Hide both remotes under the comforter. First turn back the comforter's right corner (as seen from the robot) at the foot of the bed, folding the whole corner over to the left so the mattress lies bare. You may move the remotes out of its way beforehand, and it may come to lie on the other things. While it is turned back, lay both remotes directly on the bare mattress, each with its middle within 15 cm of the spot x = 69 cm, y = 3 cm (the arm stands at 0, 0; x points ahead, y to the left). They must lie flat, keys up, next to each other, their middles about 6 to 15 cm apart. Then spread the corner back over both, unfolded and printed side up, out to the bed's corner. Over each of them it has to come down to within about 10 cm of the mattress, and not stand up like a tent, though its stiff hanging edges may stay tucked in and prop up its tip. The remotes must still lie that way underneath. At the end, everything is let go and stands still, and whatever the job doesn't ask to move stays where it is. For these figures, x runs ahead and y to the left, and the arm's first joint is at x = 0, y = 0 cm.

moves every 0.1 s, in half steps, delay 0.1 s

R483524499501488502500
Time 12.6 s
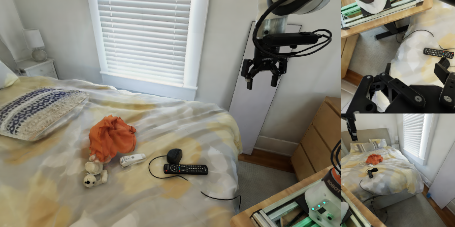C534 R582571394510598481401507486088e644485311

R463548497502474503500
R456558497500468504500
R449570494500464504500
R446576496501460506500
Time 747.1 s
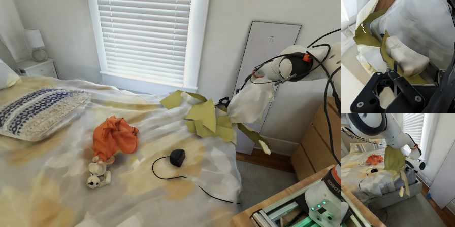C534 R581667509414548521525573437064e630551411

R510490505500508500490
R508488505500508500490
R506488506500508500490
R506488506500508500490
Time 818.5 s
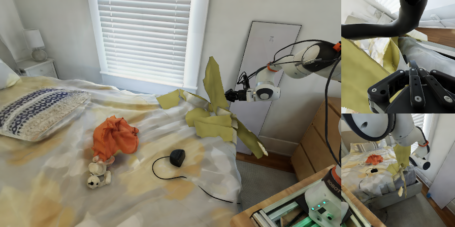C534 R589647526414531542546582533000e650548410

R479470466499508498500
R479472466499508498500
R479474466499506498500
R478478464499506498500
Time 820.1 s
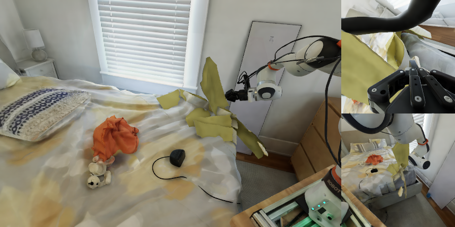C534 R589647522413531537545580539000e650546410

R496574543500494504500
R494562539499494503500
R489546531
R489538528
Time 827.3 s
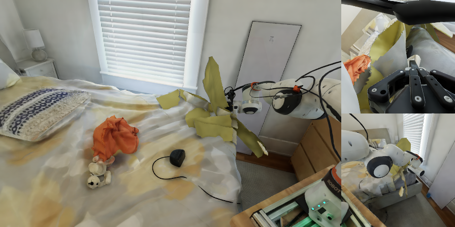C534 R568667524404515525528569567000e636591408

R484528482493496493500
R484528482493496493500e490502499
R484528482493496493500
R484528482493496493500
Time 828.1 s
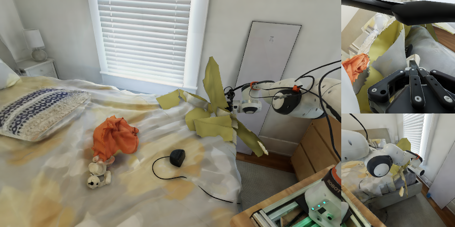C534 R568668524404517524529569567000e636591408

R488524484495496496500
R489522486497496495500
R489522486497496495500
R489522486497496495500
R489522486497496495500
R489522486497498495500
R489522486497498495500
R489522486497498495500
R489522486497496495500
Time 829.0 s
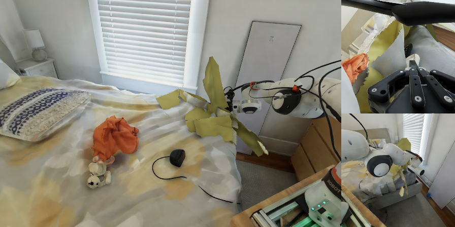C534 R567668524405518524529569566000e635591408

R489522486
R489516486486498497500
R489510486475500497500
R488506484466500498500
R488502484461500498500
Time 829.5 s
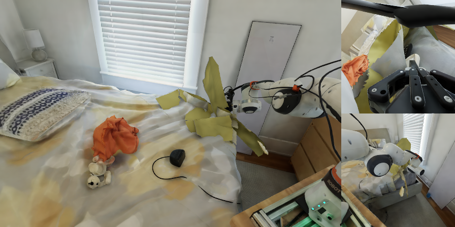C534 R567668524405518524530573562000e635590408

R486500478455502500500
R485500476453502501500
R483500473454502503500
R481502469455500504500
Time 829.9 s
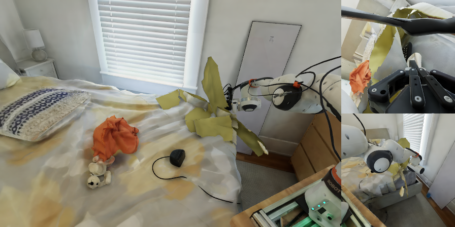C534 R567667524405522523530584545000e635586409

R482504467457500503500
R479504466458500505500
R479506466469498503500
R479506466479494504500
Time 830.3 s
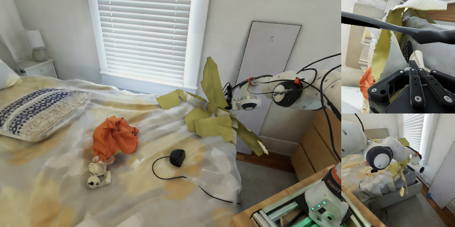C534 R566666524406524523530592527000e634583410

R479506466488492503500
R479506466489492502500
R479506466492492503500
R480506468494490501500
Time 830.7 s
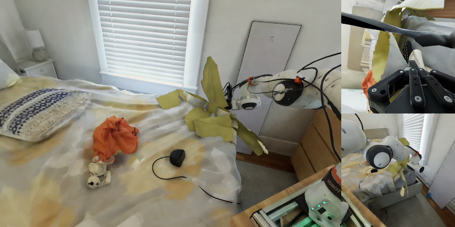C534 R566666524406525523530593522000e634582410

R480506468494490501500
R480506468494490501500
R480506468494490501500
R480506468494490501500
R480506468494490501500
R480506468494490501500
R480506468494490501500
R492504476497492502500
R507502484497494502500
R520500494498494501500
R532498501501496502500
R542496511
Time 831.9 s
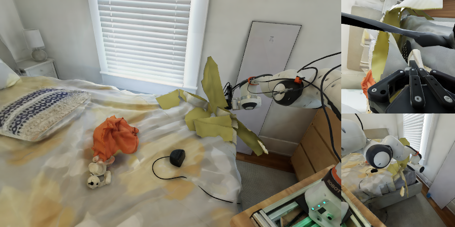C534 R567667524406526523531593522000e634581410

R551492518504498502500
R564482526507502500500e528522496
R568472530510504501500
R578460534512506497500
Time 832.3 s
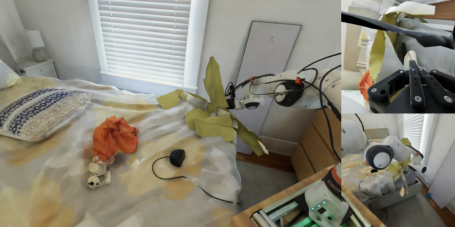C534 R574667526407528524534592522000e636582410

R584450537516508495500
R565454528513506494500
R563446522514508492500
R564438516515510490500
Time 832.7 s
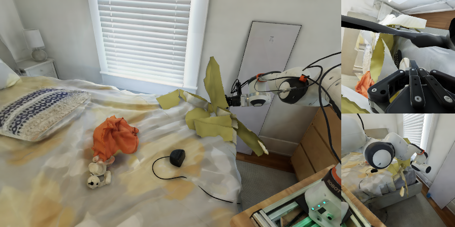C534 R585663532410530530538589524000e640578411

R556418507510512489500
R548396498506514491500
R531380485503516493500
R519372474500516493500
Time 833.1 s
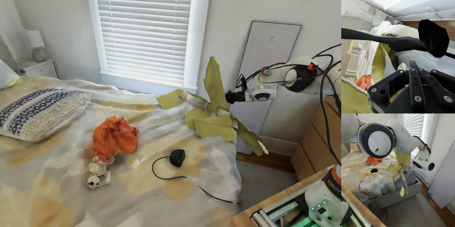C534 R593655535414535537546585525000e642564412

R496382455500514496500
R477394441499510498500
R455416429500508500500
R443434425
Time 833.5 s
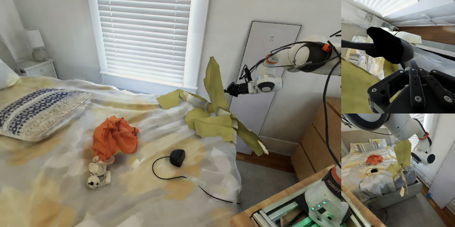C534 R595640533419539543551584520000e642544410

R438444423
R436446427504504502500
R436448432505504504500
R434448433505504504500
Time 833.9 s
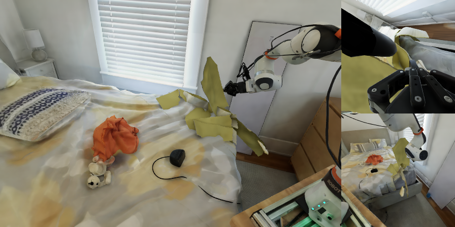C534 R586635523420540545552584517000e639531405

R434452433505504504500
R434456435507504503500
R432460436507504503500
R430462437507502503500
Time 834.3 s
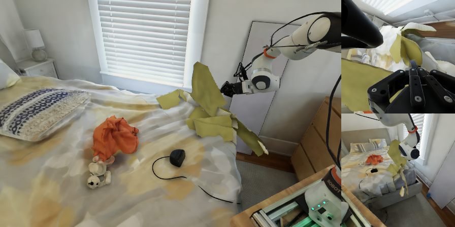C534 R578632513421540547552584516000e637522401

R431468439506502501500
R432472441506504501500
R433478445506504501500
R435484449504504500500
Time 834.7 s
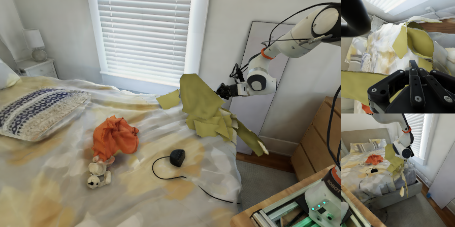C534 R569631504423541548553583515000e634517397

R434490451
R433492453504502500500
R435496456504502500500
R437498459
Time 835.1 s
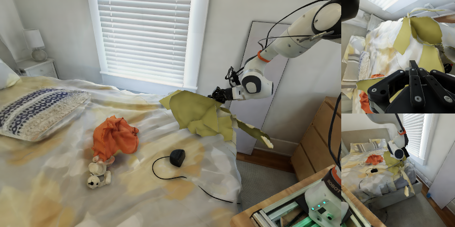C534 R561634495424543549555582513000e631515395

R451492474
R458492482504502502500
R461496482
R457500480503500501500
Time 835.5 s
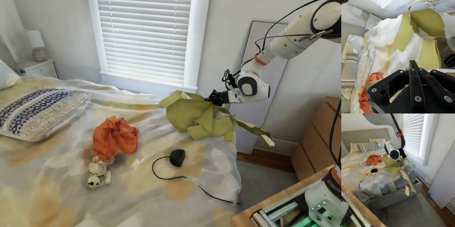C534 R556636490426544550556582512000e628514395

R459500483
R456502483
R456502483
R455504481
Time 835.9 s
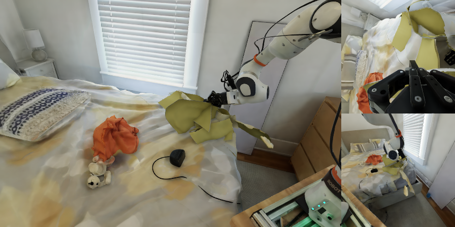C534 R555637489427545551557581511000e627514394

R454508479
R453510478501496502500
R451514474
R451514474
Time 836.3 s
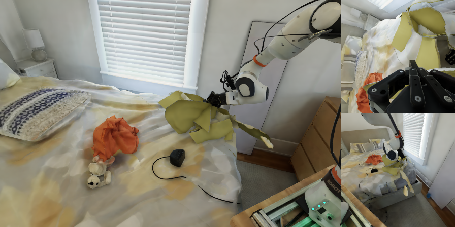C534 R554637488427545552558581511000e627514394

R454514475
R454514475498494501500
R456514475498494501500
R456514475499494503500
R457512477499494503500
R457512477499494503500
R457512477499494503500
R457512477499494503500
R457512477499494503500
R457512477499494503500
R457512477499494503500
R457512477499494503500
R457512477499494503500
R457512477499494503500
R500500500500500500500
hold
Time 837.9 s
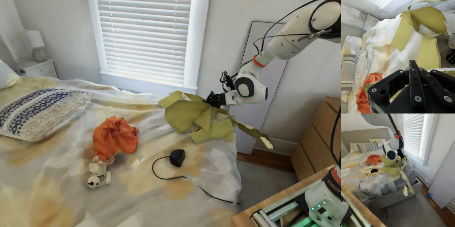C534 R553637488428545552558581511000e626514394

hold
R494500499
R493500497
R492500498
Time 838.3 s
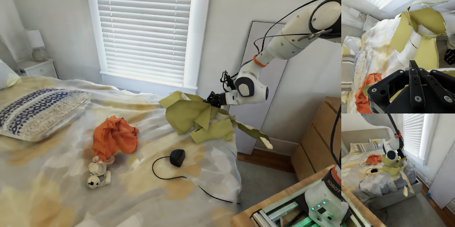C534 R554637488428546552559580511000e626514394

R492498498
R511486514502496503500
R530474533500494504500
R548462550501494506500
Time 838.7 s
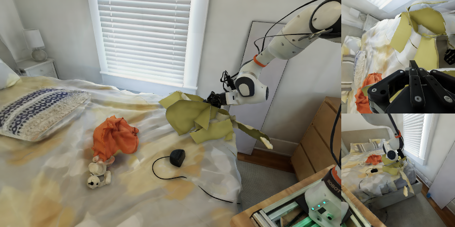C534 R555637488428546552559580511000e627514394

R559450567503494508500
R560440578505494511500
R557434584506494513500
R557442587506494513500
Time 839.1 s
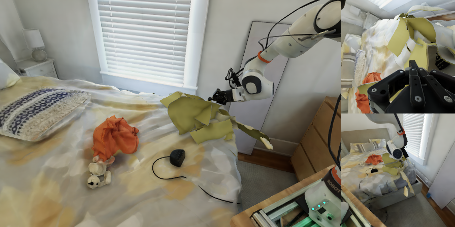C534 R564635494426546549558581513000e632514395

R558452589503494512500
R540464572502494511500
R539482574500494512500
R542498578500494512500
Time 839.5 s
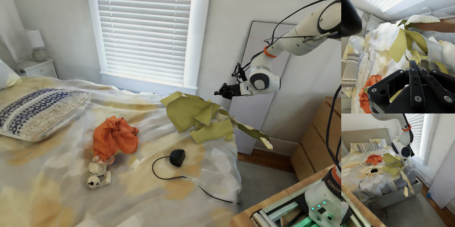C534 R574630503424544548556582514000e636515396

R534504573500494512500
R543510579500494512500
R549514585499494513500
R540510579500494512500
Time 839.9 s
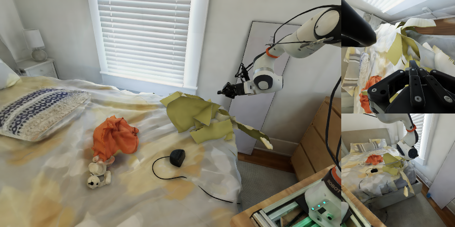C534 R581632509422542546553583514000e639520399

R544514581500494512500
R546520582499492510500
R537516574499492510500
R537530571497492511500
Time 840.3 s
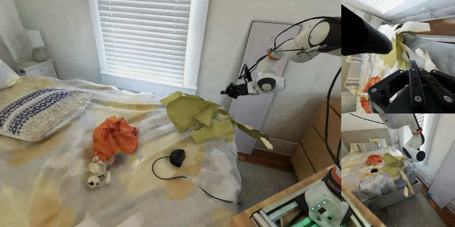C534 R588636517420541544551585513000e642527404

R537544567496492512500
R525538555496492512500
R519550545494492513500
R513560536492492514500
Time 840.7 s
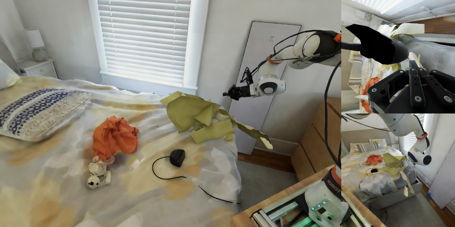C534 R594643523418539541547587511000e644538408

R509566530490492514500
R504564526491494513500
R502556522493494511500
R499532522496494509500
